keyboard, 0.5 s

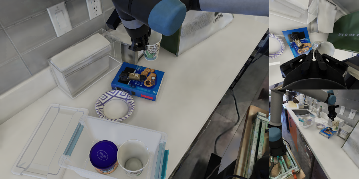R 37 410 559, 24 89 38, 48 -45 75, 7. Camera 607, 0 77 64, 100 0 0

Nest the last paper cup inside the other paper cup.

> a6 r18 s21 e7
